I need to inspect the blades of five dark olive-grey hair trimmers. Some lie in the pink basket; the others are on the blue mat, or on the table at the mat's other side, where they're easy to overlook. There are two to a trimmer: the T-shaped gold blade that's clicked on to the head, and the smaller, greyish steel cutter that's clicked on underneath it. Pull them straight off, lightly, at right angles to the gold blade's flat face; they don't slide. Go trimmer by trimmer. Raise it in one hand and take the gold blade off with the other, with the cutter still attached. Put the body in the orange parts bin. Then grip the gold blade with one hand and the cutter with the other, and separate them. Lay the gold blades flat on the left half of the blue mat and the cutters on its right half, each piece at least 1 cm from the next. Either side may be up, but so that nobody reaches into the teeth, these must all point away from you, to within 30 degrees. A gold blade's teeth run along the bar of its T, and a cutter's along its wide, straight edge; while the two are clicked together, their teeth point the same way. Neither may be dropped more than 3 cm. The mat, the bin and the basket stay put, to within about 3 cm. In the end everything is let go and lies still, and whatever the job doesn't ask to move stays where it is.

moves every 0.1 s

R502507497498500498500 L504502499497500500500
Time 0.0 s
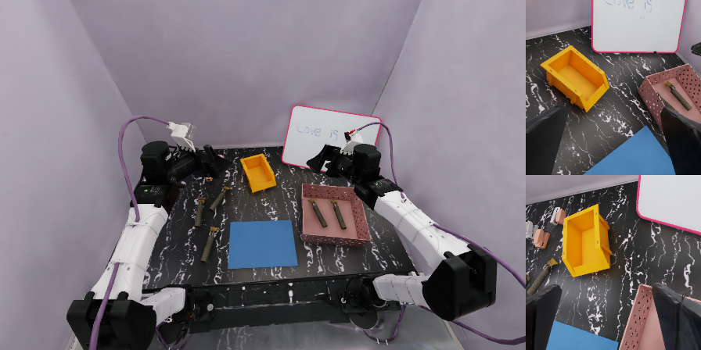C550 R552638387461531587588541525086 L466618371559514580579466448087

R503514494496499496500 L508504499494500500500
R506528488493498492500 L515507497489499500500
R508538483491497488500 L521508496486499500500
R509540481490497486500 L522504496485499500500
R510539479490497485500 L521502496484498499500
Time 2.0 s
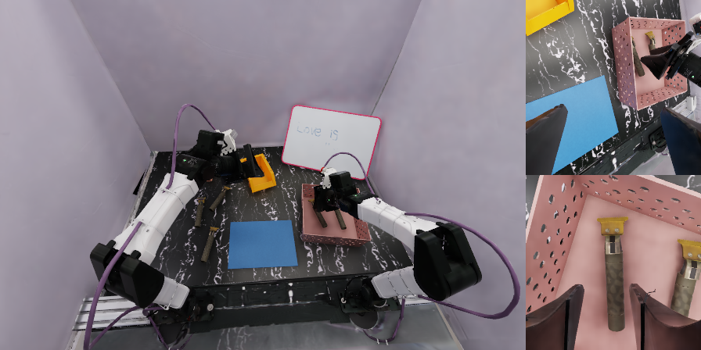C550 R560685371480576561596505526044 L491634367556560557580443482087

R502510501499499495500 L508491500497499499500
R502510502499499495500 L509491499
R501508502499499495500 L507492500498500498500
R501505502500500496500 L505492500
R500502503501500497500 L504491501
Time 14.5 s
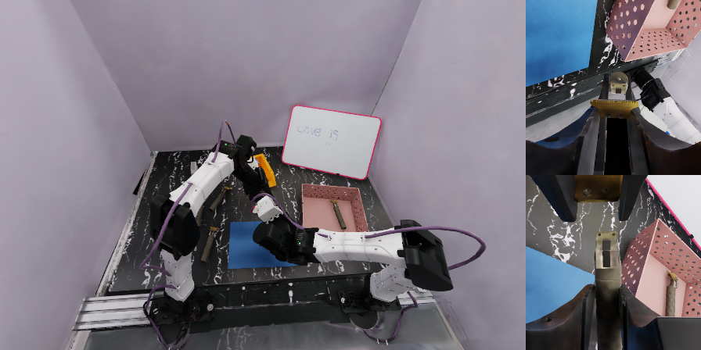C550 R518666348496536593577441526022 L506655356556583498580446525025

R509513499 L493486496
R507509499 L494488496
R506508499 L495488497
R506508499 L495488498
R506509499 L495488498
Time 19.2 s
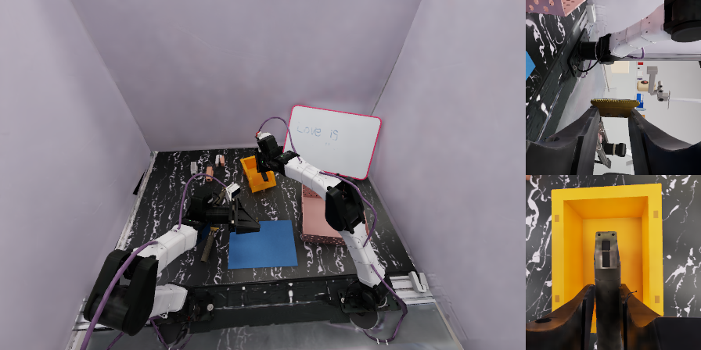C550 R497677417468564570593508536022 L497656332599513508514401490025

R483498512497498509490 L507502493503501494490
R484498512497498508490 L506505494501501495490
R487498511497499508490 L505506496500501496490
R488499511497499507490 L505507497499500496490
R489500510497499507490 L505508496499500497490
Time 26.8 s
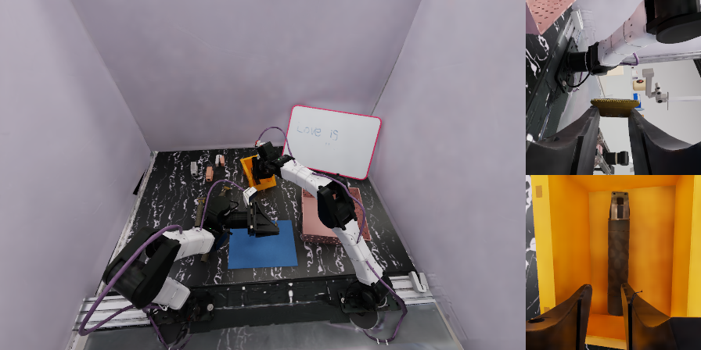C550 R494691413460573555591523536029 L512657330600505507506401486025

R508425504509499516500
R509425500509498519500
R510434488505496521500
R511443484503495520500
R510439483504494523500
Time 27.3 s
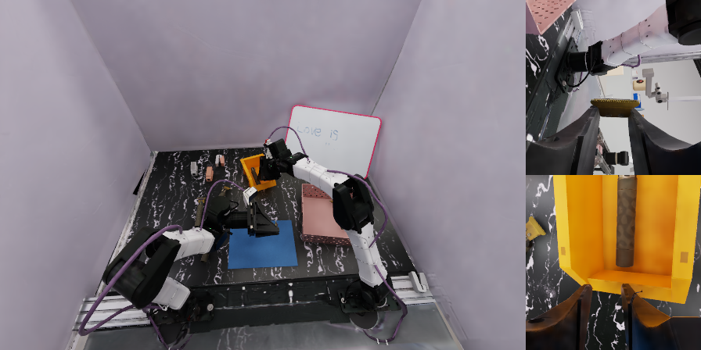C550 R500683404450573547586537535029 L512657330600505507506401486025

R507436483506494526500
R506441482507494525500
R506441479506494526506
R505440479507493527506
R505443481507493525505
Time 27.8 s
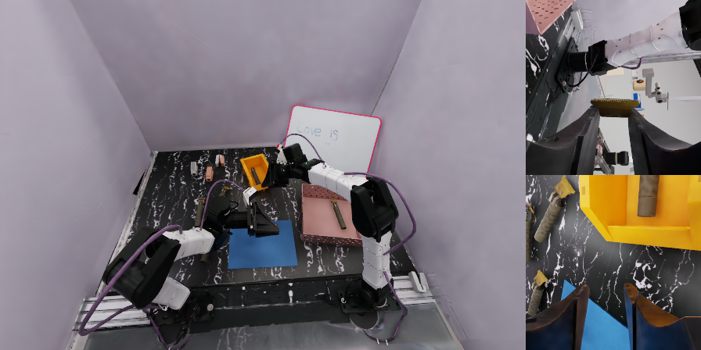C550 R505679390434566535575558532034 L512657330600505507506401486025

R507444479506493525500
R506444477506492526500
R507448477506493524500
R508449474506492525500
R508448473506492526500
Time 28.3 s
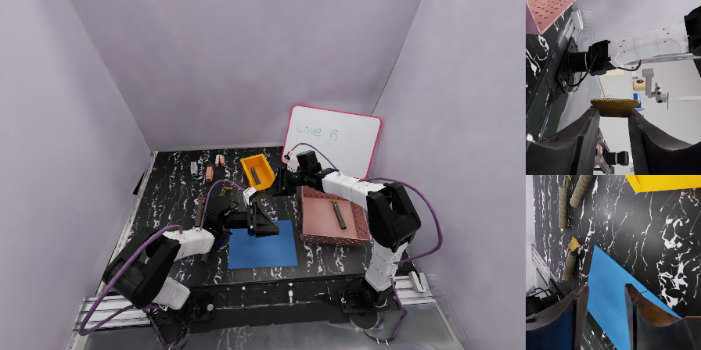C550 R509674377420555524559576527034 L512657330600505507506401486025

R508451475507493524500
R509451473506492524500
R510451471506492525500
R510454473507492524500
R512455470506492524500
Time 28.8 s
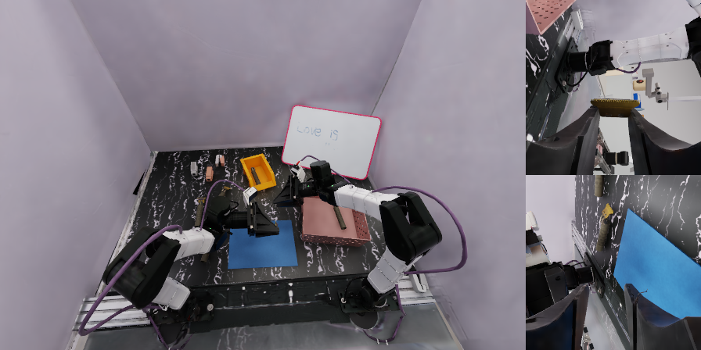C550 R513670363409539513541589519034 L512657330600505507506401486025

R512455468506491525500
R511457470507492523500
R509457467506492523500
R506458468507492523500
R506460469508492522500
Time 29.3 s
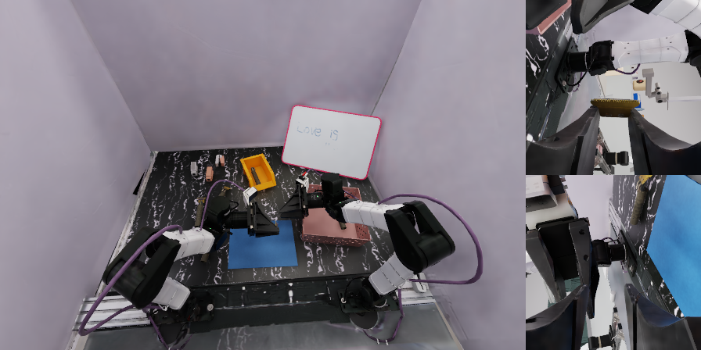C550 R516666349402520504520598509034 L512657330600505507506401486025

R505463480510494517500
R500464484512495515500
R497467487513496513500
R496473485512496511500
R495477485511496510500
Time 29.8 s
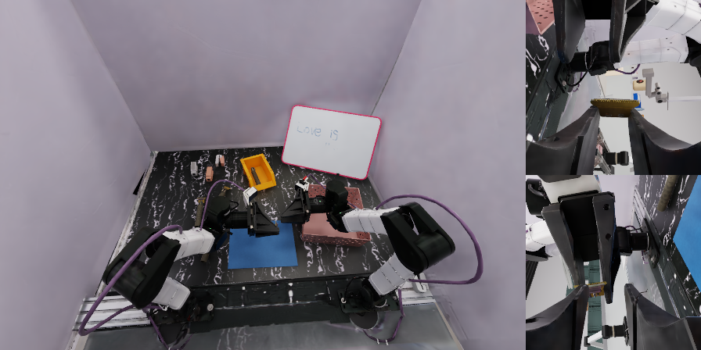C550 R516661343400508499508599507034 L512657330600505507506401486025

R497480489511497509500
R497483492511498507500
R496485494511498506500
R495485494511498505500
R495486495511499505500
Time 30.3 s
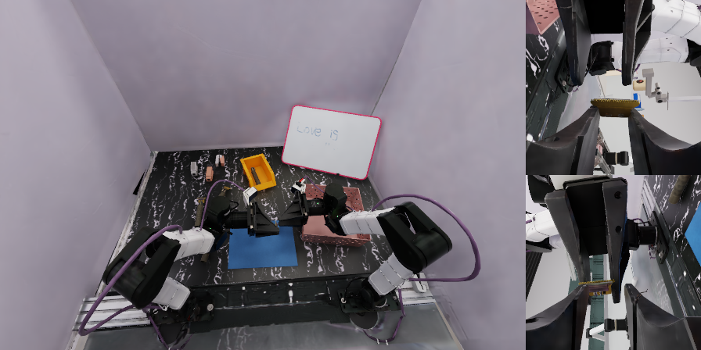C550 R513660339400505494504600507034 L512657330600505507506401486025

R497487498510500504500
R499487500510501504500
R501488502510501504500
R501488503510501504500
R501488503510501504500
R501488503510502504500
R501488503510502504500
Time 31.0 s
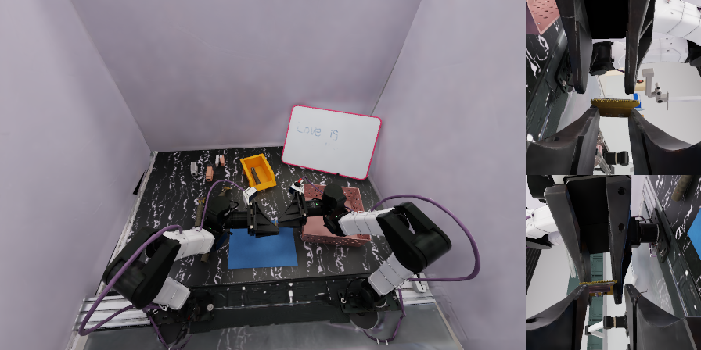C550 R512659338400504493503600509034 L512657330600505507506401486025

R501489502509501504500
R501491502507501503500
R501493502505501502500
R501496501503501501500
R501497501
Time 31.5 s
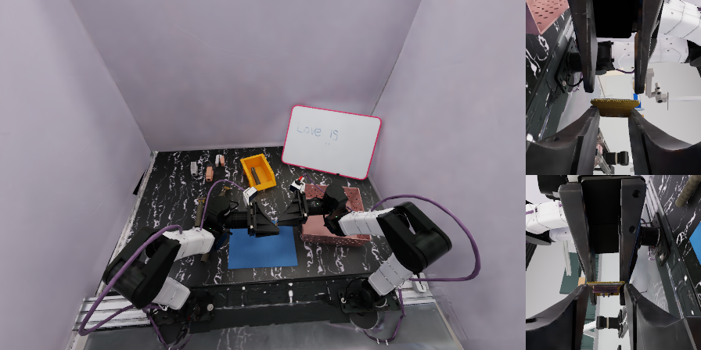C550 R512657338400501493500599515034 L512657330600505507506401486025

R500498500
hold
hold
hold
hold
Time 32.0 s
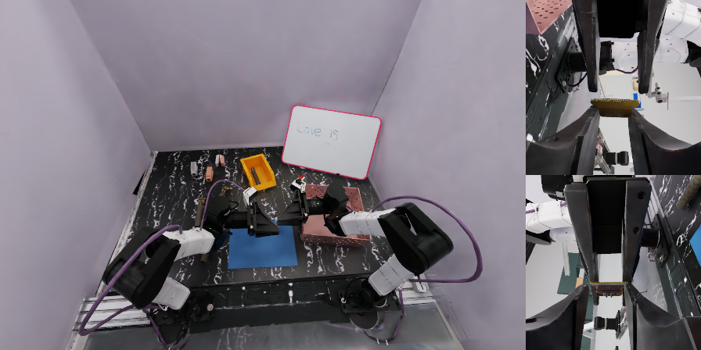C550 R512656338400501493500599517034 L512657330600505507506401486025

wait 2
R500501500500500500500
R500502499502499500500 L500501500501500500490
R499502499504499500500
R498502497505499500500 L500501500503500500490
R497502496505498500500 L500501500503500500490
R496502495504498500500 L500500500503500500490
R494501492502497500500
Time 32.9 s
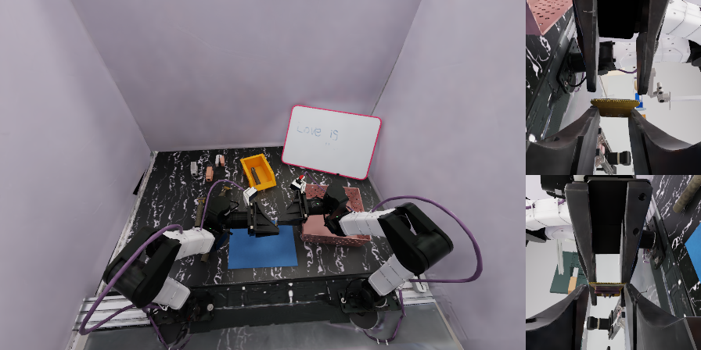C550 R512657338400501493499598521034 L512658330600505507506401485025

R494501491501496500500
R494501491500496500500
R495501493500497500500
R496501494
R497501495
R497501495
R497501495
R497501495
R497501495
R497501495
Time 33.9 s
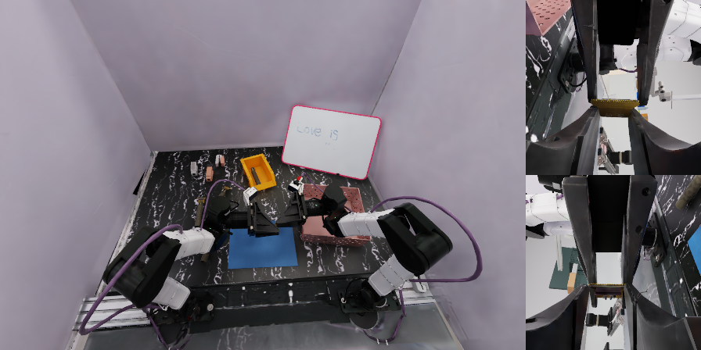C550 R511657336400501491499598522034 L512658330600505506506402484025

R498501496
R498501496
R498501497
R498501497
R498501497
R498501497
R499501497
R499501497
R498501497
R499501498
R499500498
R499500498
R499501498 L500499502
R499501498501499500500 L500500502501499500490
hold
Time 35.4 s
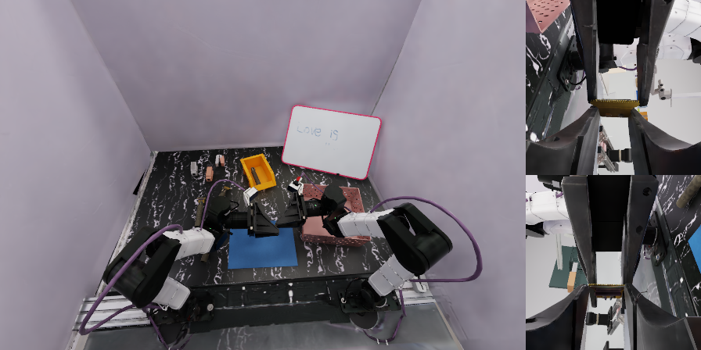C550 R510657336400501490499597522034 L512658329600505505506401484025

R499501500503499500500 L500500502504499500490
R499502501505500500500 L500501501505499500490
R499502501505500500500 L500501501506499500490
R498501501505500500500 L500501501506499500490
R498501500503500500500 L500500501505499500490
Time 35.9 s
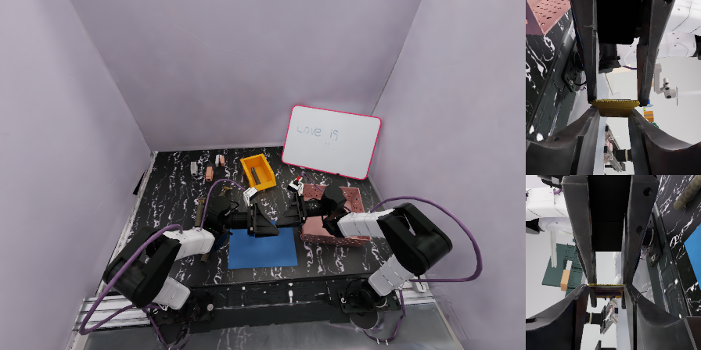C550 R510657335401501490498596527034 L512659329600506505507402480025

R498501500 L500500501504499499490
R498500500
R498500501
L501499501
L501499502
L501499502
L501499502
L501499502
L501499502
L501499502
L501499502
L501498502
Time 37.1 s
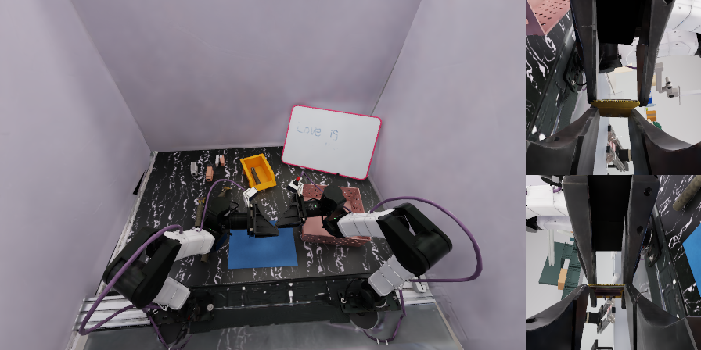C550 R510657335401501489498596529035 L512659329600505505506403478025

L501499502
L501499502
R500500502 L501499502
R499500502 L501499502
R498500502 L501499502
R497500502 L501499502
R495500502 L501499502
R496500502500501500466 L500499502
R496500502500501500466
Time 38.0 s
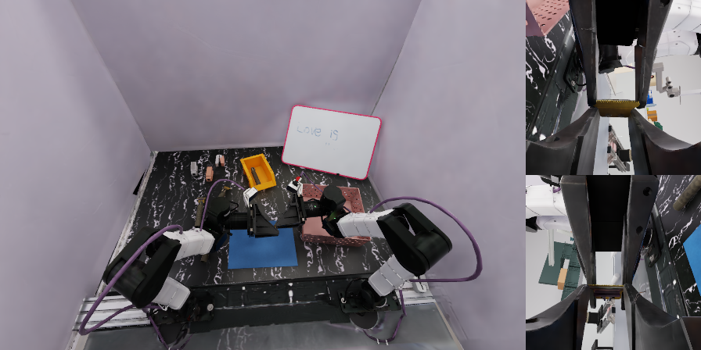C550 R510657335401501489498596529033 L512659329600505505506403477025

R496500502500501500468 L501499502
R496500502500501500468 L501499502
R496500502500501500468 L501499502
R496500502 L500499502
R501500502 L495499502
R506500502 L490499502
R511500502 L486499502
R514500502 L484499500
R517500502 L482499499
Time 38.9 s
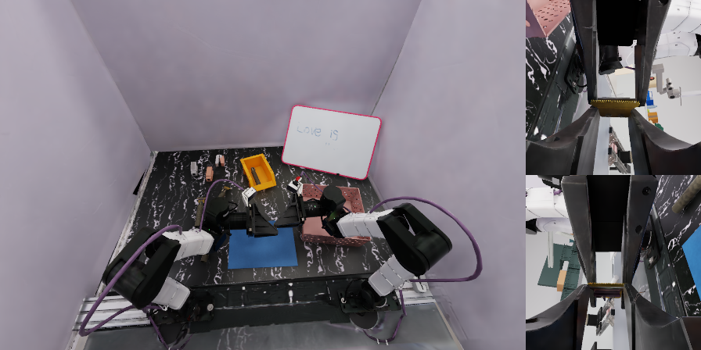C550 R510657335400501491498596529033 L511659330600505507506403477025

R520500499 L480499499
R521500498 L481499498
R517499499 L486501492499504501490
R517498499 L487502489498506501490
R517498500 L486502488497506501490
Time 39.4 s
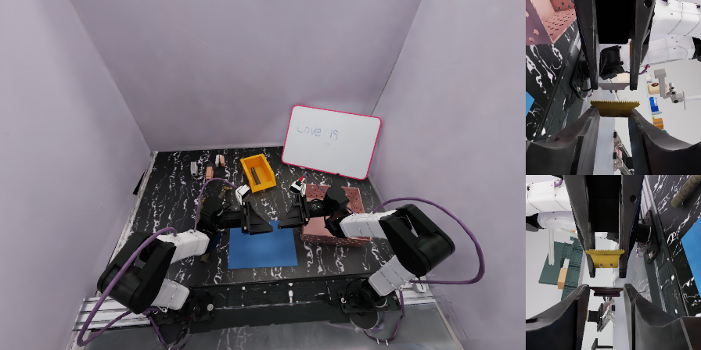C550 R513658335401501489498596528033 L507658332599503511506404473025

R516498501 L487503489496506501490
R513497501 L489504489495506502490
R511498500 L492504489496506502490
R510498500 L493504489495506502490
R510498500 L493503490495505501490
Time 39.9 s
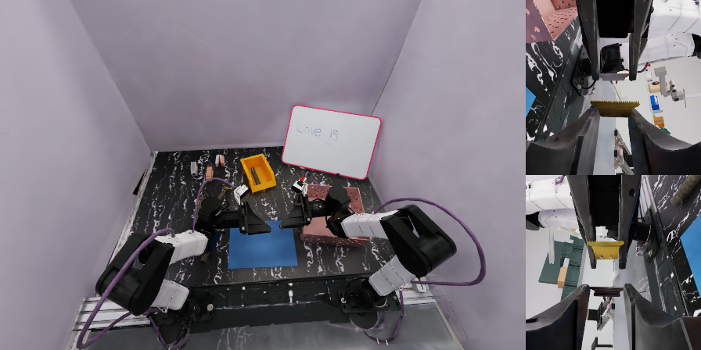C550 R514658335401501489498596529033 L506658331599504510506404473025

R510498501 L493503490495505501490
R508498501 L494503491495505501490
R505499501 L496502492496504501490
R502500499 L498502495497503501490
L499501497
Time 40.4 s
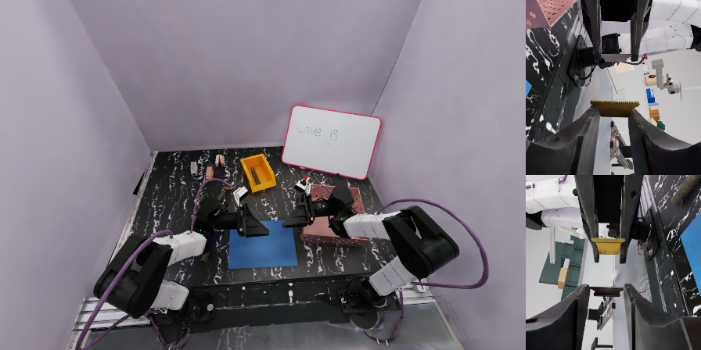C550 R517657335401501490498596529033 L504658329600505506506403476025

hold
hold
hold
hold
R500502503500501497490 L499502503500499503490
R500505504499502494490 L497505504499498505490
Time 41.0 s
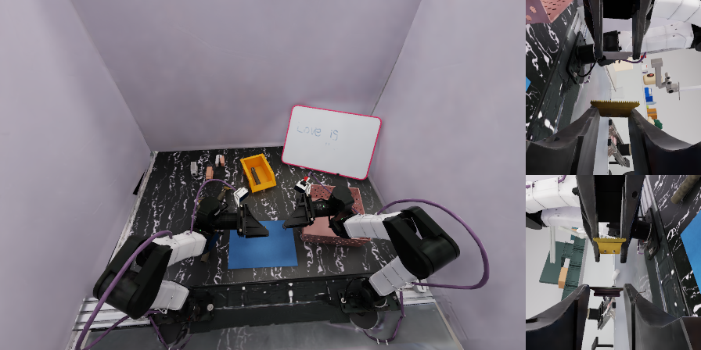C550 R517657335401501490498596528033 L504659328600506505507403478025

R501512507498503487490 L493510509499497513490
R500517512497504481490 L490514513499497518490
R500523518497505475490 L488518518499497524490
R501529519496506471490 L485524518498497528490
R503536515494506468490 L483532515496497531490
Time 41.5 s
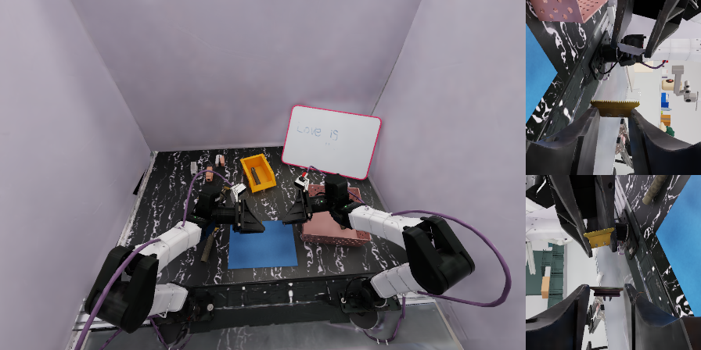C550 R517660340402521495519594529033 L500661334596526509527406480025

R505540511492506466490 L481536512495497533490
R506540509492505465490 L479539511494497534490
R505541508492504465490 L478538511494497534490
R505540507492504465490 L477534512495497534490
R506537507493504466490 L477532514496498534490
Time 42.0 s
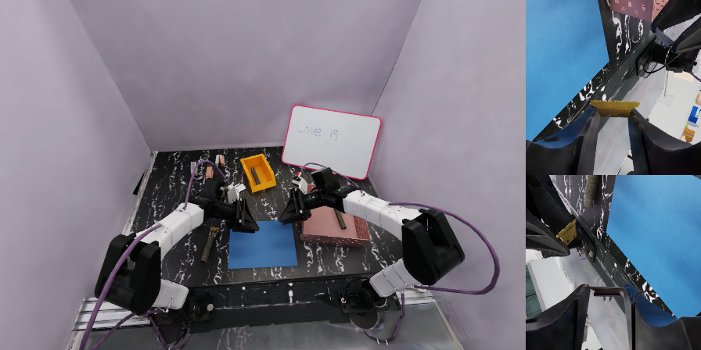C550 R517671345416555501554582521033 L494672338580559509559420490025

R507534508494504466490 L477530515496498533490
R508532509494504467490 L477529514496498533490
R508531510494504467490 L476529513496498533490
R509530509494504467490 L477527513496499533490
R509530509494504466490 L478526513497499533490
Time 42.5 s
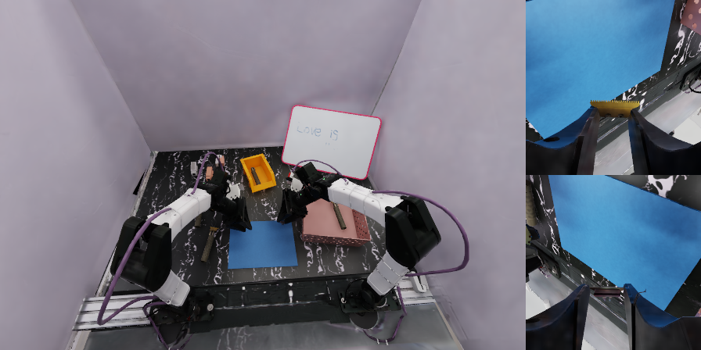C550 R518681350441581502580558515033 L486681343554584506584446499025

R510529508494504466490 L477525514497499533490
R511528508494504466490 L477525514497499534490
R512527507493505466490 L476524515496498534490
R512526506493506466490 L476524515496498533490
R513525506493506466490 L475523513496497533490
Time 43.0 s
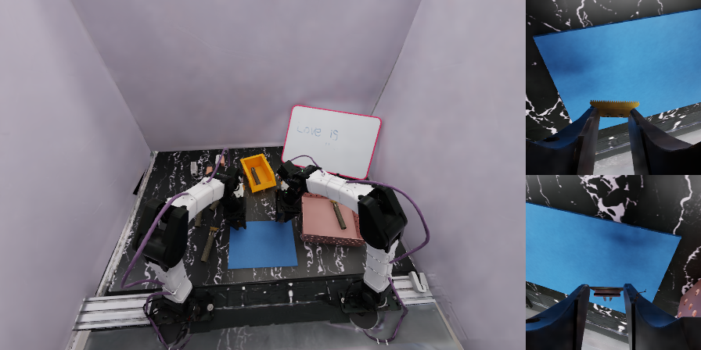C550 R519690356472596502595528510033 L479690349522598502597478502025

R513526503494506469490 L479523510497498528490
R514524499494505473490 L483522507498498522490
R514521496495504478490 L487520504498499517490
R512517495496503484490 L491516504499499512490
R509513496497501489490 L495513503500500508490
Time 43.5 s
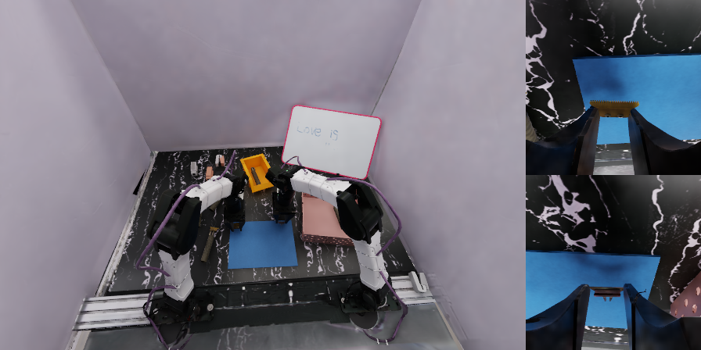C550 R520698359493600501600507505033 L474698350503600498600497505025

R506512495497501492490 L498510503500501506490
R504512495497500493490 L500510503501501504490
R504514495497500493490 L500512501500501504490
R504514495497500493490 L500512500500501504490
R504513494497500494490 L499512498499501505490
